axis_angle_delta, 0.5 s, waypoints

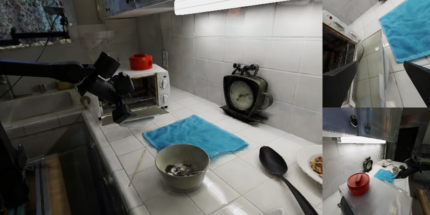R 424 1 130, 71 25 -66, -18 -84 -51, 85. Camera 207 -679 400, 42 83 -38, 88 -47 -7

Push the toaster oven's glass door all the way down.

position: -0.2 0.0 0.6; rotation: 0.15 -0.11 0.98 0.1; gripper: 8.6
